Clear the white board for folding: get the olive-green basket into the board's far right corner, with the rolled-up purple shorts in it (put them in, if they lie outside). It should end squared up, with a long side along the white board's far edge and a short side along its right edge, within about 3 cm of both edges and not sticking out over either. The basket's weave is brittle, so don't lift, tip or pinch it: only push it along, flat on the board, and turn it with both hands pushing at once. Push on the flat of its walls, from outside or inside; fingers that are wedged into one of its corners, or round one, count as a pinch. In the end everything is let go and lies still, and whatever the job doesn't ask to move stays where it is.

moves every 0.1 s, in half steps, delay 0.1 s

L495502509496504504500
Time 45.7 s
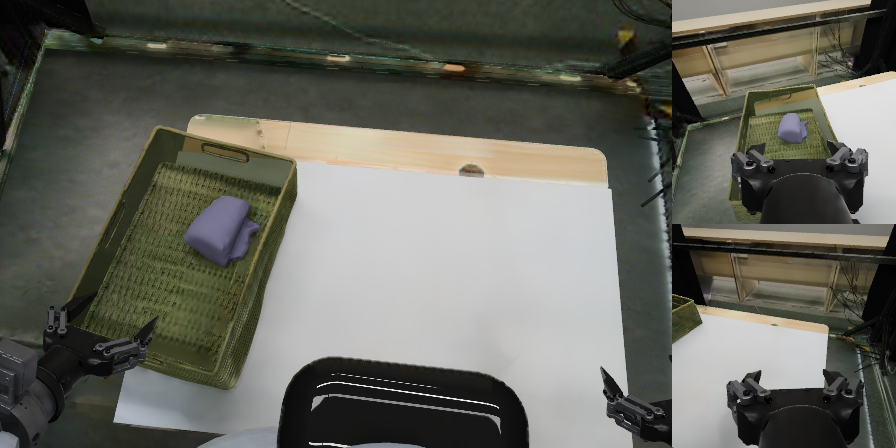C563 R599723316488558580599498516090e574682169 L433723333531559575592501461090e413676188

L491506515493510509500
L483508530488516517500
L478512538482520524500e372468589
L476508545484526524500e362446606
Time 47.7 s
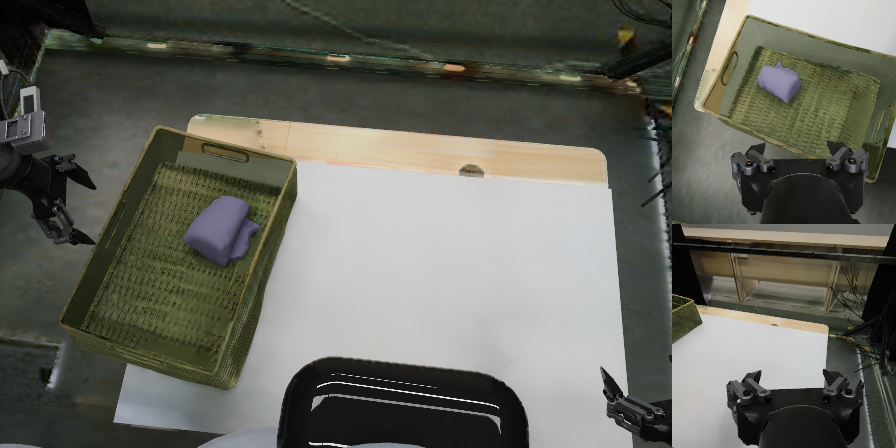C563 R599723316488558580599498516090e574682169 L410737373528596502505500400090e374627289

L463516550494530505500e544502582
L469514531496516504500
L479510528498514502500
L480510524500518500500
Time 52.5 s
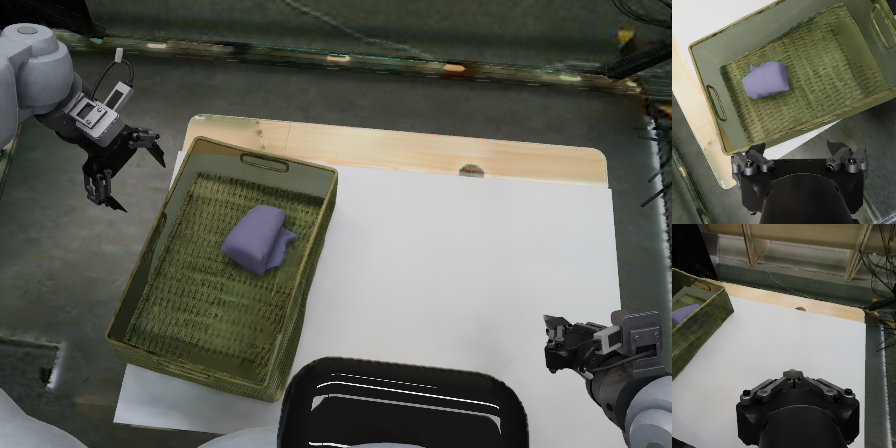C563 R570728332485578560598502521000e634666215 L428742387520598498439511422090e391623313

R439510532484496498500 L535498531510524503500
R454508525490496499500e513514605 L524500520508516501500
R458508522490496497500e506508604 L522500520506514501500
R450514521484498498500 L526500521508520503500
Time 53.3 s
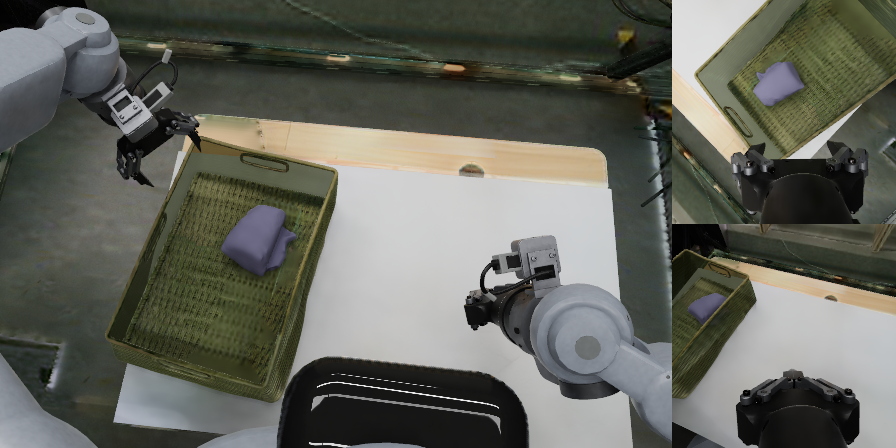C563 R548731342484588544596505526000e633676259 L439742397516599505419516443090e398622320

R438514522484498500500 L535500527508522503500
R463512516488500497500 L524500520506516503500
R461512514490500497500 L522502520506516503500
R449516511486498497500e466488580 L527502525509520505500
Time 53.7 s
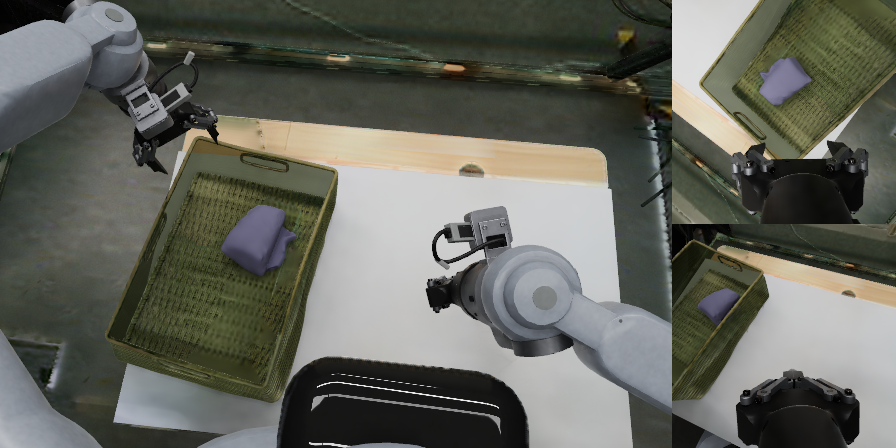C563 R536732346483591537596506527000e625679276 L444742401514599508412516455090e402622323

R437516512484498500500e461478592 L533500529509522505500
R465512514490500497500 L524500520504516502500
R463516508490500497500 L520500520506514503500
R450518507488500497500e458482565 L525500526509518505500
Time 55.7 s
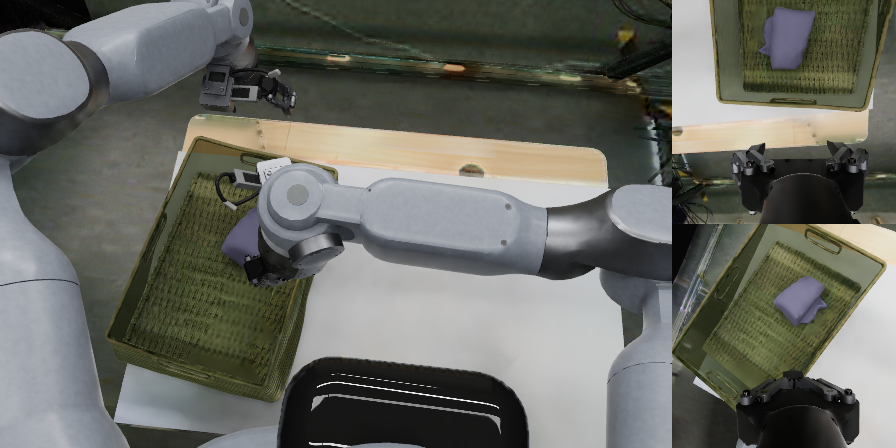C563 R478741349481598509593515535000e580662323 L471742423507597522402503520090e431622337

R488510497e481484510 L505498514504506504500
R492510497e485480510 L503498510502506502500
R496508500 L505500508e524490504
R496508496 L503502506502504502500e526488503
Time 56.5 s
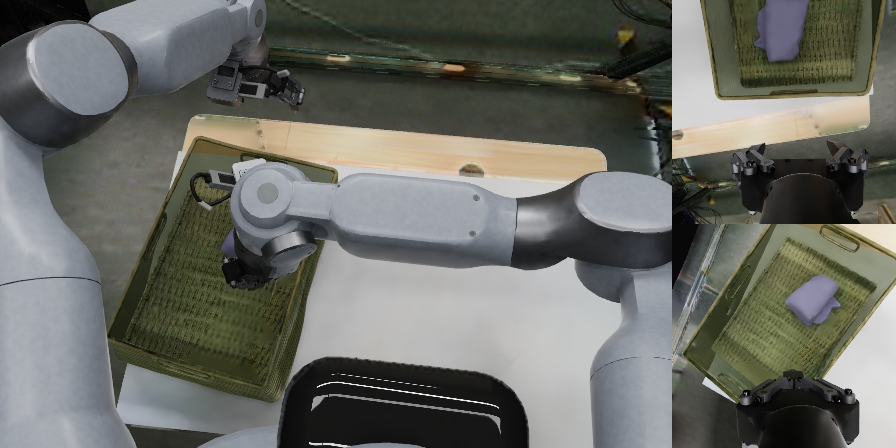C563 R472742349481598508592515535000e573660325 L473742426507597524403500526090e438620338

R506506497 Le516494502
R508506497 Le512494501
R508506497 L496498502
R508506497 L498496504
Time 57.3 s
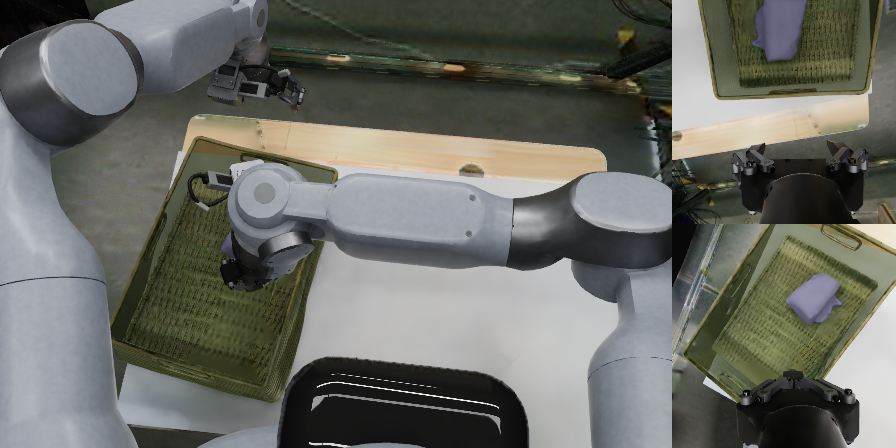C563 R473742348482598507593515534000e573660325 L473742427506597524403499526090e439619339

hold
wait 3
R496506504502500500500 L494508501
R495512509506498501500 L488514501502498500500
R495538509508498501500 L482542498
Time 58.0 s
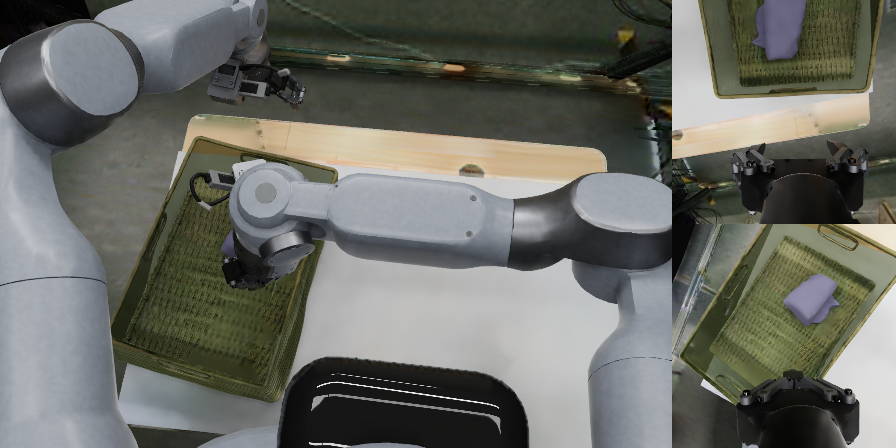C563 R473743350482598509593514534000e573661325 L473742428507596526403500526090e440621339

R497560506506498501500 L479568490500496504500
R500544500 L487554487
R504542496 L495550486
R506554497 L497560490
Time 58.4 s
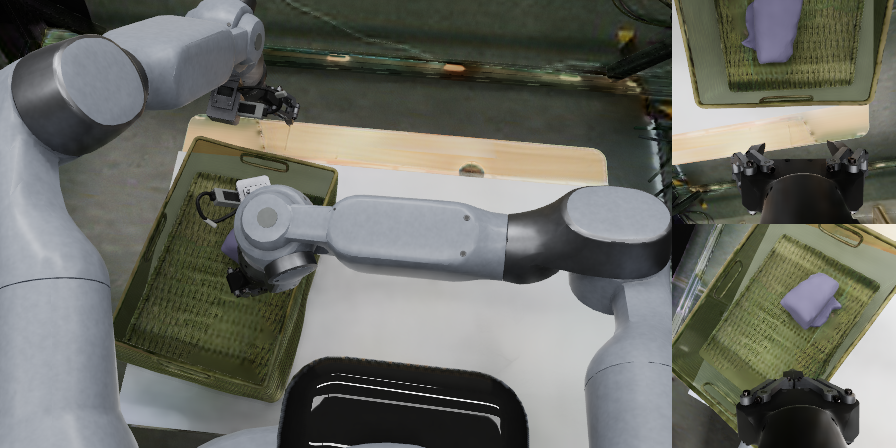C563 R473752351481597512592514535000e573666323 L470752427505596527403498524090e440626340

R511558493 L496566482
R521544494 L493552475
R527536491 L491540473
R541522484500500496500 L490528461498494500500e494492499
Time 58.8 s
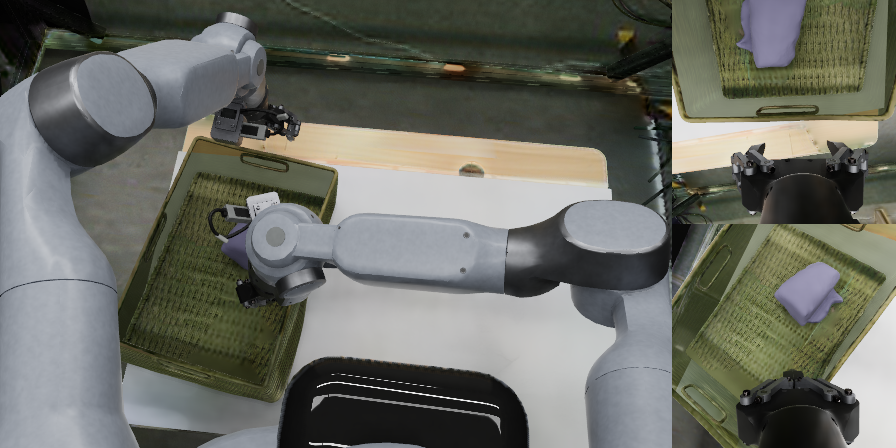C563 R477763350481598512593514535000e575669321 L470762424505596527403498524090e440630340

R544506477499500494500 L491516455496490502500e492482497
R552498479499500492500 L496504456494486505500
R566500477499500488500 L504500459494480503500
R570500479499500486500 L508502459496478500500
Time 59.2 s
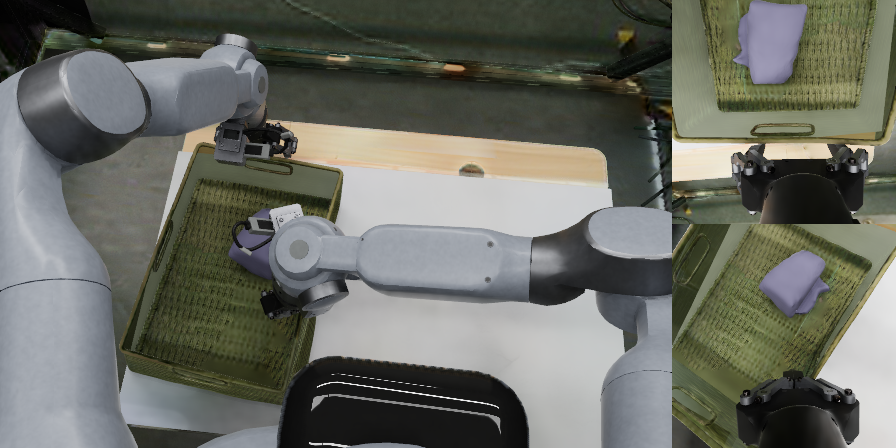C563 R488764346487599511594508534000e582669320 L468764416500597525401497512090e438628340

R570498479499500486500 L508502459494478501500
R545498487499500492500 L507502467494486501500
R545498489501500492500 L511502469496488498500
R559498490501500490500 L511502465494480499500
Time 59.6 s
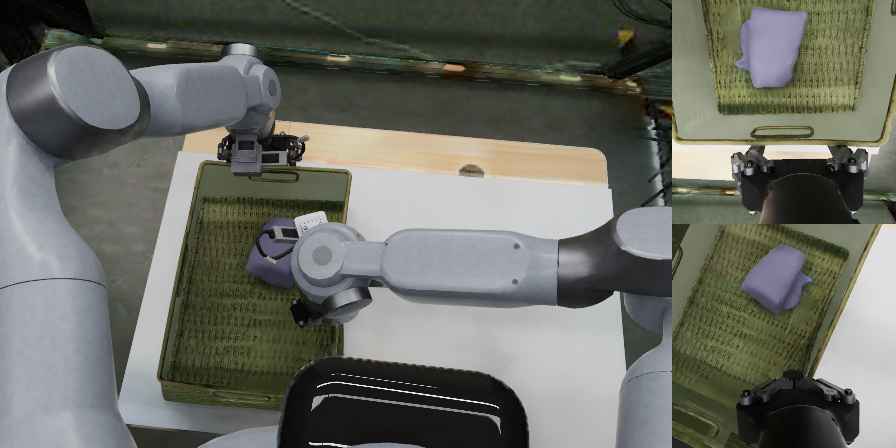C563 R499763343494599511594502533000e587666319 L469764410497597522400497501090e438626339

R548500493499500492500 L507504469494486499500
R548500497499500492500 L511502471494488499500e486504497
R560498496501500490500e526466499 L511500465492480499500
R550500497501500492500e519462504 L515504470494486497500
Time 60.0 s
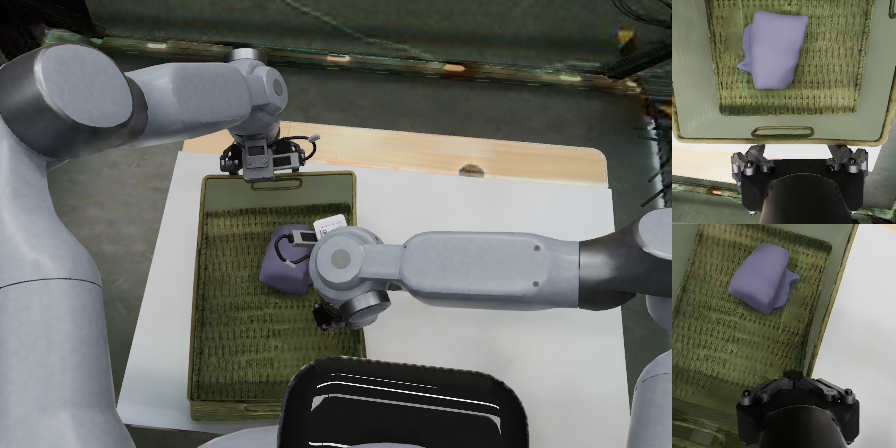C563 R511763342502599511595495532000e593663317 L471763404495598517401497486090e436626339

R548498501501500494500 L515506468492488497500
R561498502501500492500 L512504461488480497500
R551500503501500492500 L513504469492486497500
R547498507501500494500 L515506470489486495500
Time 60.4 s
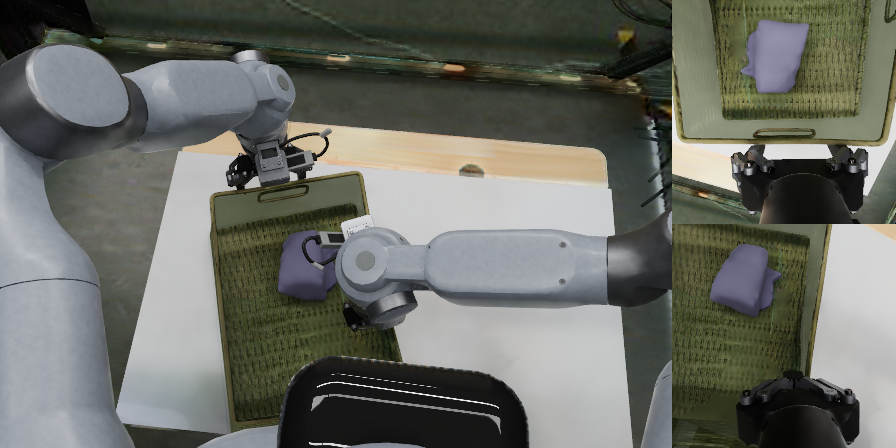C563 R522763343507599511595490531000e598658317 L474763399496599512403499476090e435626339

R559498510503502492500e526468495 L518506462483480494500
R549498509503502494500e516464500 L515506472487488495500
R547498511503502494500 L518506476485486495500
R558498514505504493500 L523508466479478492500
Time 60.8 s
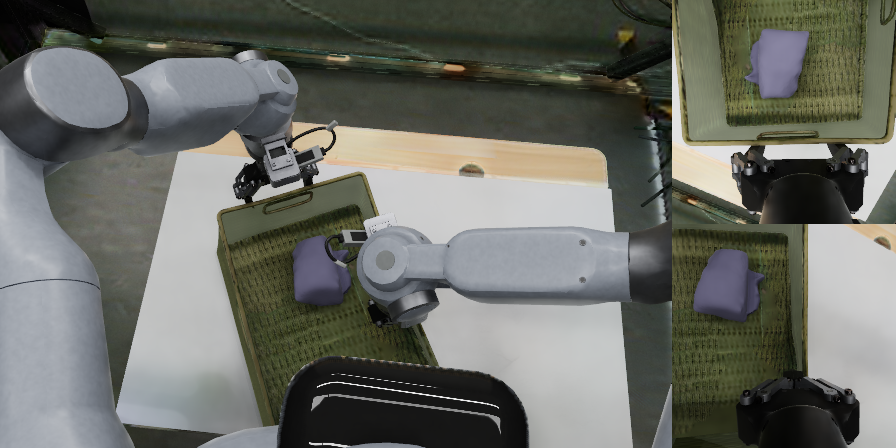C563 R531763344511599513594486530000e602654315 L477764393498600501407499464090e435628339

R546500513505502493500 L520508476487488493500e494524501
R544500514506502495500 L518510478487486495500
R552498521508502495500e523476490 L525512469481478492500
R571498531508504495500e530472483 L535514466483476490500
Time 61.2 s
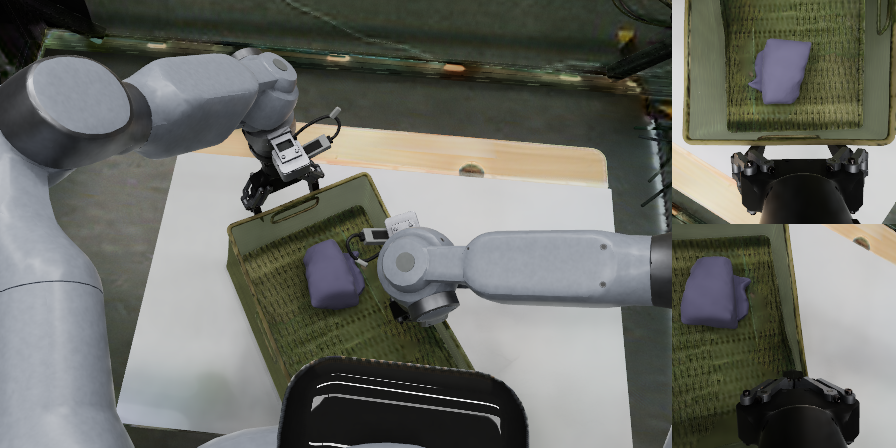C563 R542763348515597517595481526000e607651313 L482765387505599490413499451090e435632339

R568496533510504495500 L533512471485476491500
R566498534510504497500 L533508473489476493500
R562500536510502499500 L532508477491476495500
R562498540510502499500 L534506474491476495500
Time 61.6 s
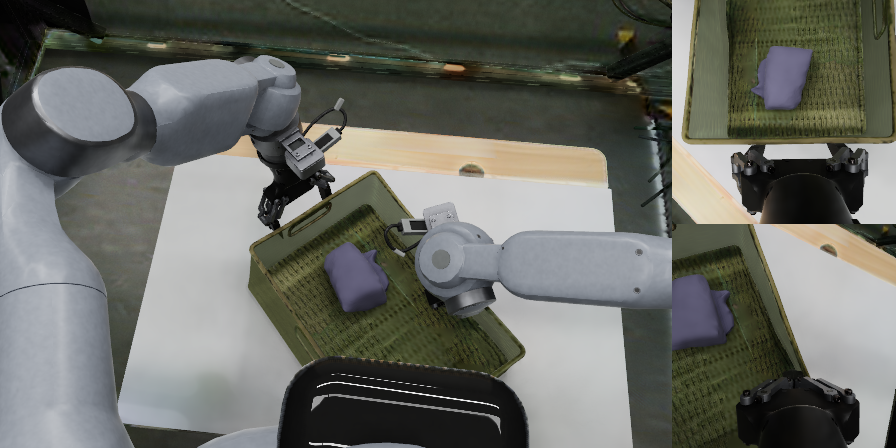C563 R555763354517596523595478523000e613648308 L489767383512598484423499436090e435636339

R563498544512502499500 L536508474494476497500
R559498550512502499500 L536506474494476497500
R559498550512502499500 L538504476493478495500
R556498557512502499500 L540504480493478495500
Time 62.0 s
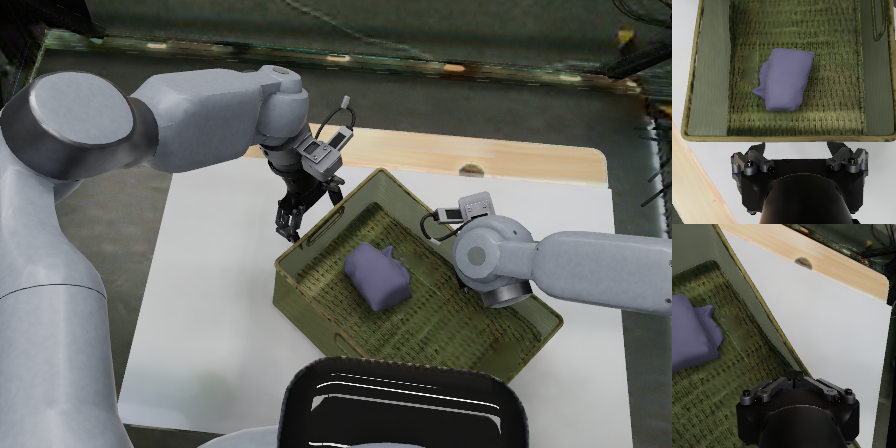C563 R567762364518594530595476520000e619646303 L495768379518597483436498423090e434638339

R556498557512502499500 L540504480492476497500
R534498535506502499500 L525502485494486497500
R534498537506502499500 L527502487496488496500
R535498551506498501500 L533502489494480497500
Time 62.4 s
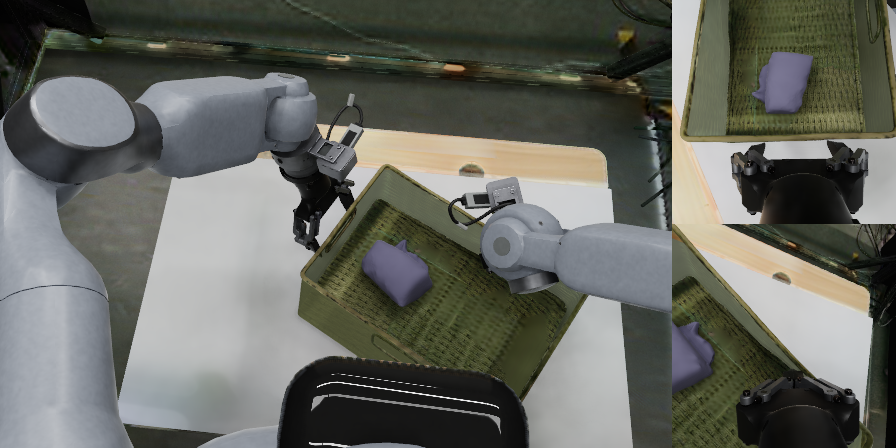C563 R574763372518592535595475517000e621645301 L501768378522596483447497415090e435640339

R549496563508500501500e500486502 L545502485493476495500
R547496568508500501500e498486504 L545502487496476496500
R541496570508500501500 L543500488496478496500e510502501
R537496569506498503500 L545500489495478494500
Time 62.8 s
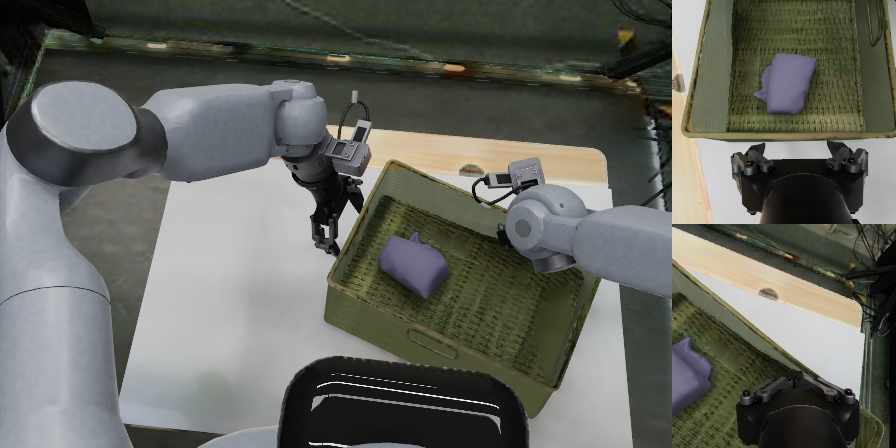C563 R583763384516590540596476517000e622644301 L509768377528595484464495407090e435641339

R533496571507498505500 L542502494497478494500
R531496569507498507500 L538502496497478494500
R519496546504498504500 L525502491498486496500
R514496537504500504500 L521500494498490498500
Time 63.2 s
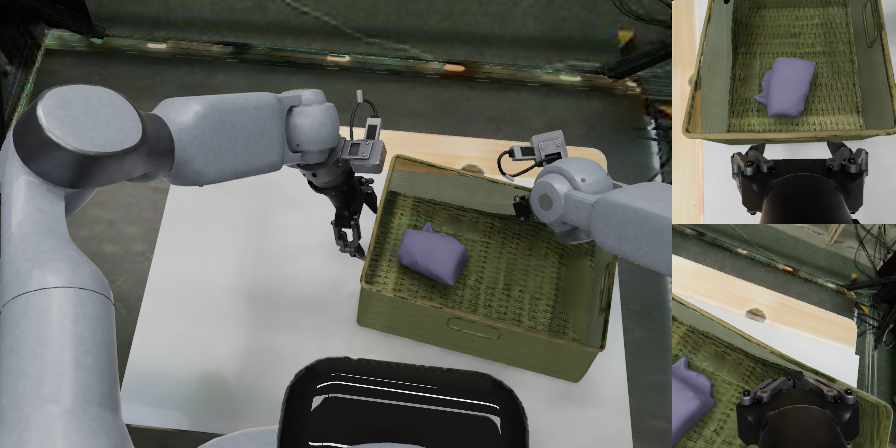C563 R589762396511589543596479517000e621644302 L516768377532594488478495403090e436642339

R506498538503498506500 L522500496498488498500e508498501
R510496541502498504500e486488518 L524502498500488496500
R507494529e486484518 L516502496500494498500
R504494524502498502500 L512500495500496498500
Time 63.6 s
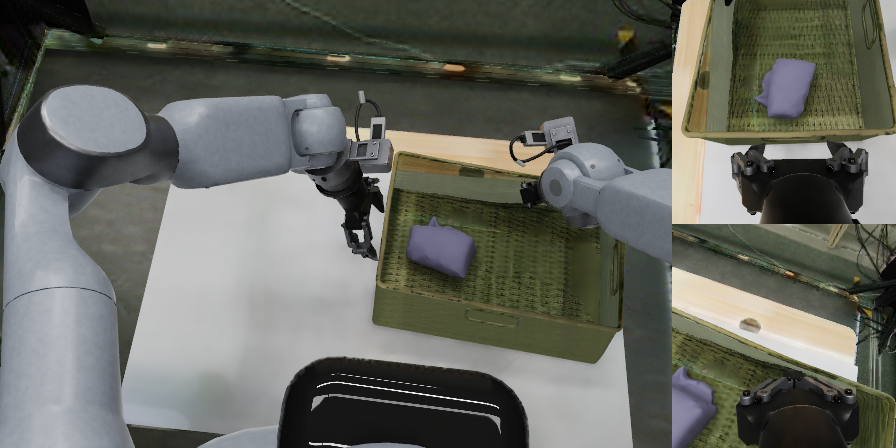C563 R590763402508589544597482518000e619643304 L519768378534593490485495401090e436643339

R504496522 L512500495500494498500
R504496522504498502500 L514500495498494498500
R500498518 L512502495e508496501
R502500516e487488513 L510502497500496498500e508494503
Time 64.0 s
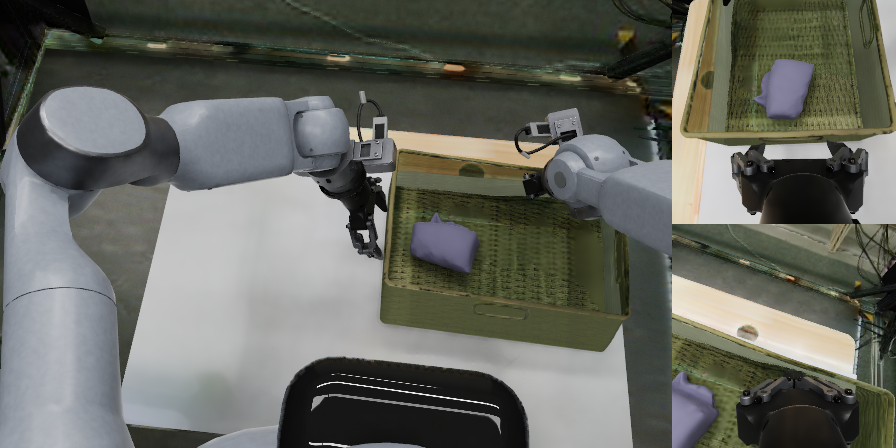C563 R591762405506589546597484519000e618642305 L521768377535593491489495401090e437643339

R499498512500500502500e487484513 L506500497
R501494514 L506500495500498498500
R502496516502498502500 L508500497
R499496514 L506500495
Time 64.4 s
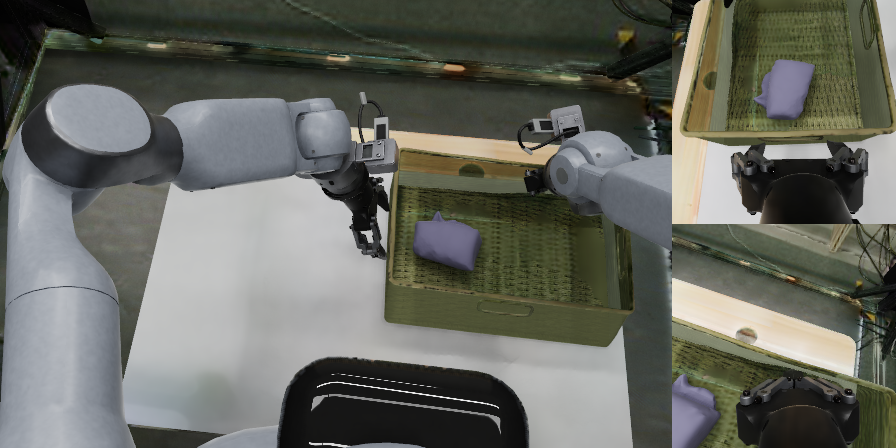C563 R591763407505589546597485519000e616641306 L522768378536593493491496400090e438642339

R499496508 L504500496
R496498504 L504502496
R496498502 L504502496
R496498504 L504502496
R496498504 L504500496
L502500496
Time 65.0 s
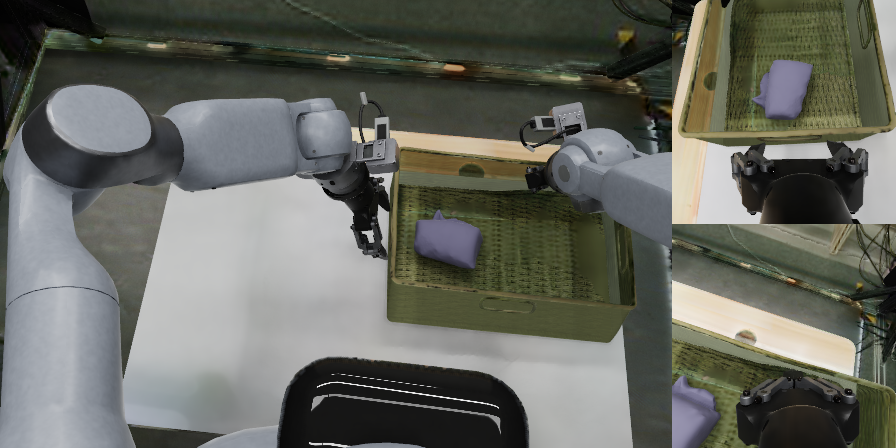C563 R591762408505589546597485519000e617641306 L523768378536593493491495400090e437642339

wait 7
R494492477500500500540 L484492502
R489484455500500500540 L466484503
R484470441498500502540 L453462509
R484458439498500502540 L449446509
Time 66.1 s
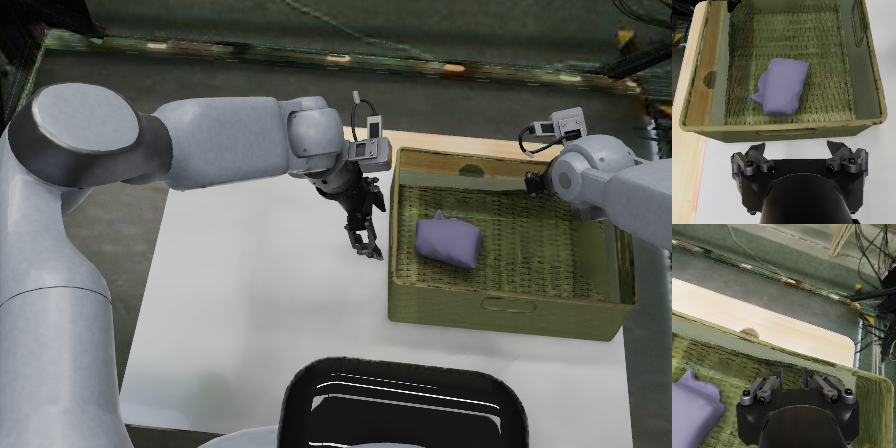C563 R589759402505588546597485519040e620638303 L518765377537592492491495401090e433639338

R487442451498500500540 L457422510
R490434459498498500537 L463408508
R500430460500498500521 L462408498
R511434451500500500509 L456416484
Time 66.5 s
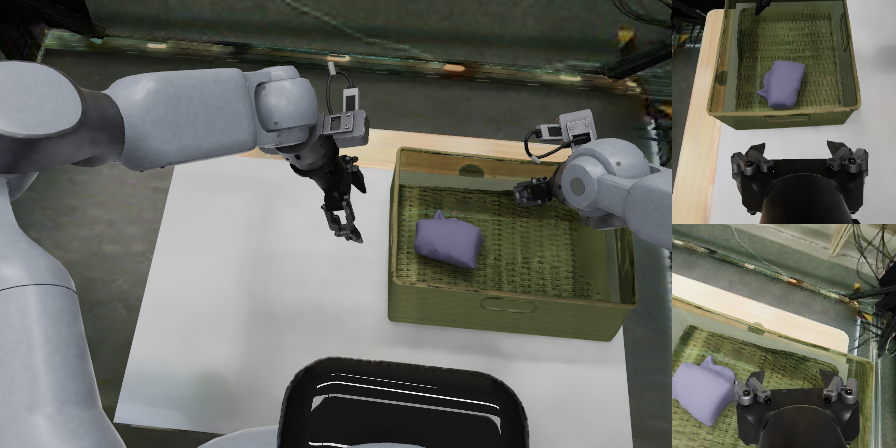C563 R589746393505588546597484519087e627631295 L510748378537592492491495400090e423629335

R521452446 L453442471
R525468447 L456464466
R525480453 L460478466
R518484462e515472466 L469480475
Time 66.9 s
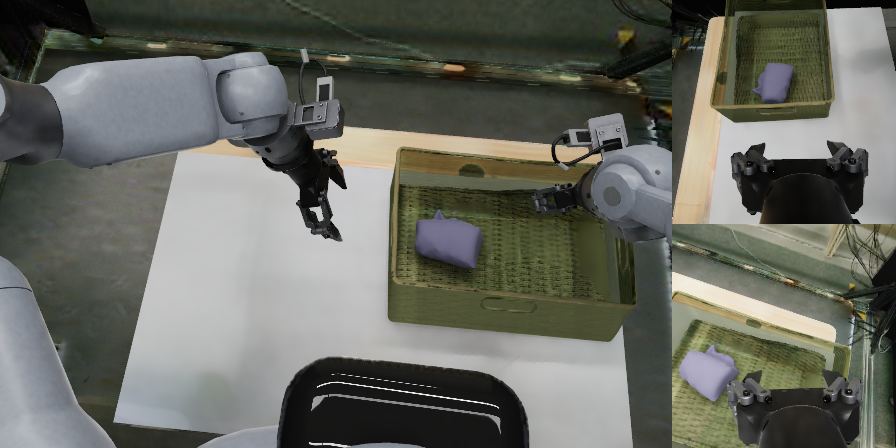C563 R594737384505588546597485519089e633626285 L502739371537592492491495401090e414621330

R515486468e508470475 L474484483
R512488475 L478488486e487474487
R510492477 L481490490e491476489
R508496479 L483492494
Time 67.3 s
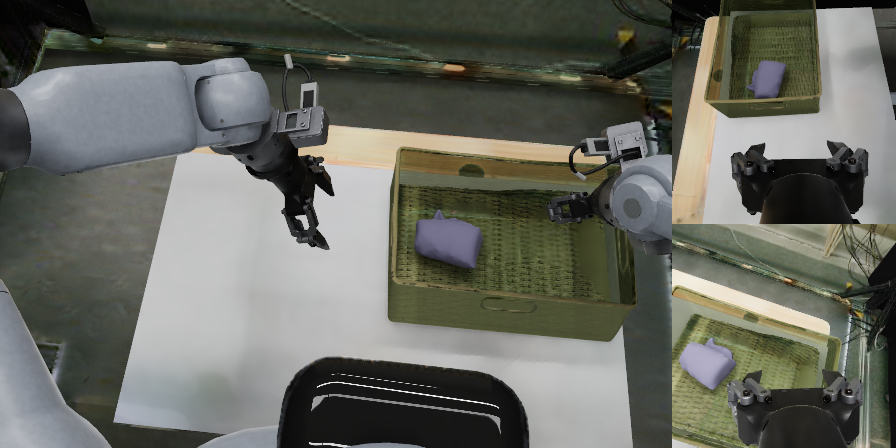C563 R597735380505588547597484519089e635622280 L499736367537593492491495401090e409618327

R506496483e501480490 L485494495
R505496485e498476496 L485494495
R505496487 L486494497
R503498486 L486494497
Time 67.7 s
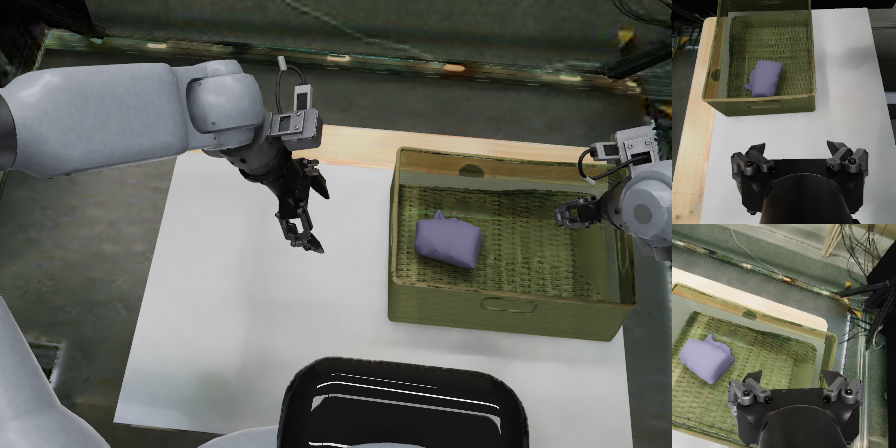C563 R598733378505588546597484519089e635620278 L497735366537592492491495401090e408616325

R505498485 L486496497e499482494
R503500490e498486496 L490498499e502484498
R499502492e496486500 L494500503
R497502494 L496500504
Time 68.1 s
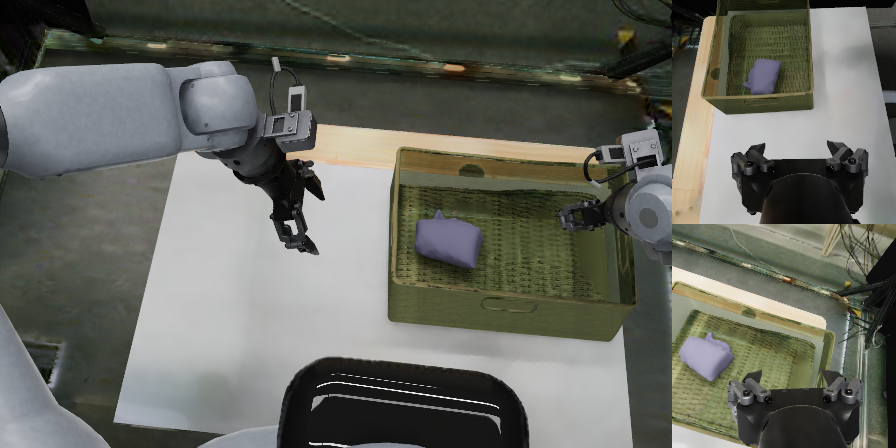C563 R599733377505588546597484519089e635618277 L496734365537593492491495401090e407614325

R497502494 L496500504
R498502496 L496500504
R498502496 L496500504
R500502496 L496500504
L496500502
hold
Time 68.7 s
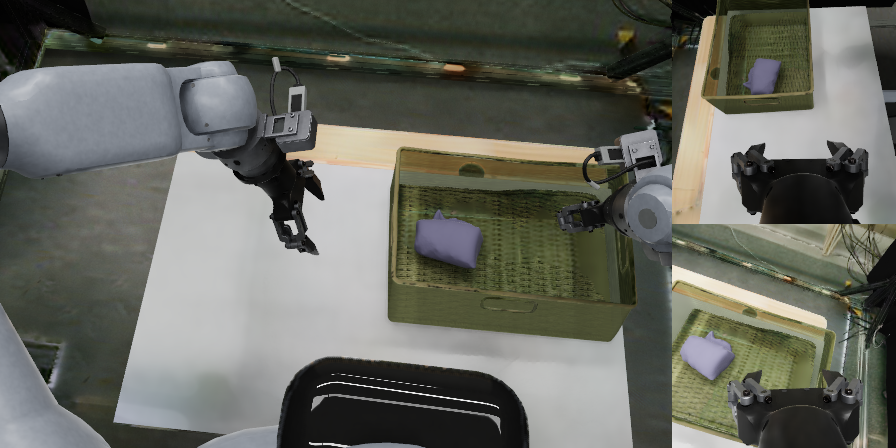C563 R598733376505589546597484519089e635618277 L495734365537593492491495401090e407614325

hold
hold
hold
hold
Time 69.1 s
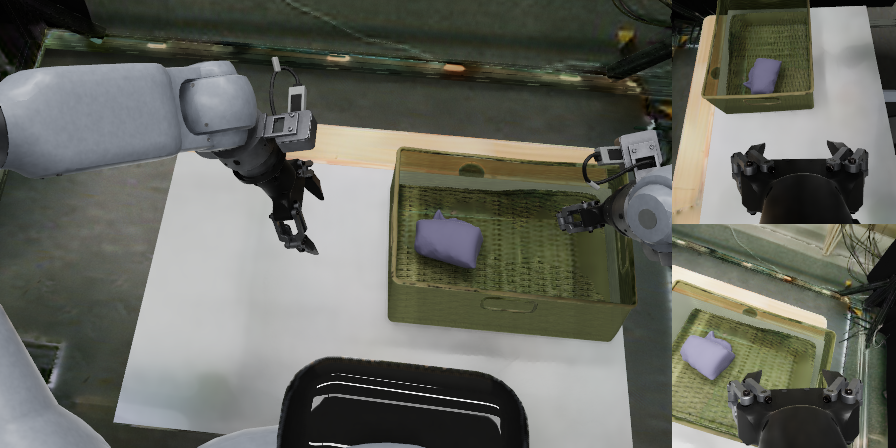C563 R599733376505589546597485519089e635618277 L495734365537593492491495401090e407614325

hold
hold
hold
hold
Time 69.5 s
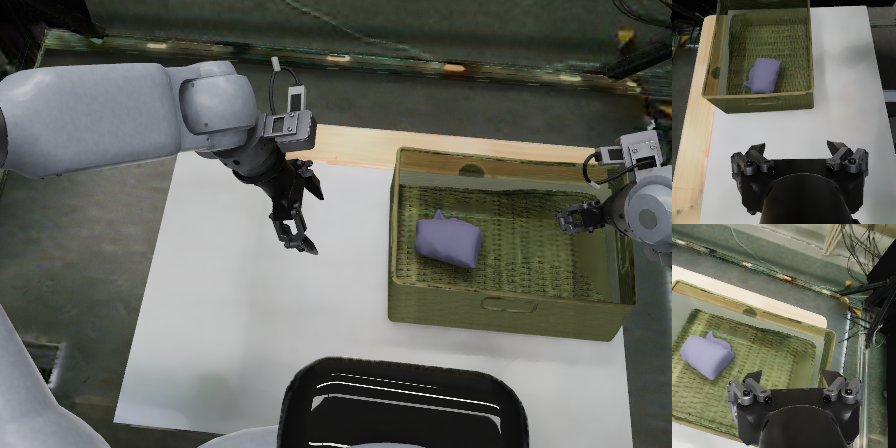C563 R599733376505589546597485519089e635618277 L495734365537593492491495401090e407614325

hold
hold
hold
hold
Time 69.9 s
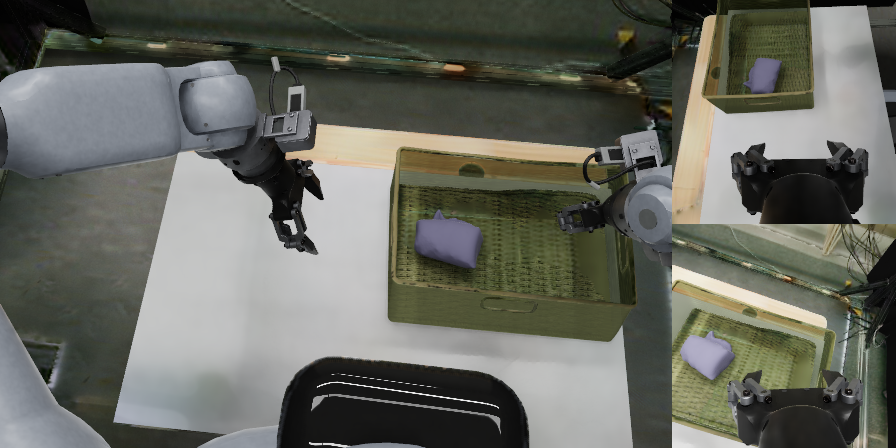C563 R599733376505589546597485519089e635618277 L495734365537593492491495401090e407614325

done
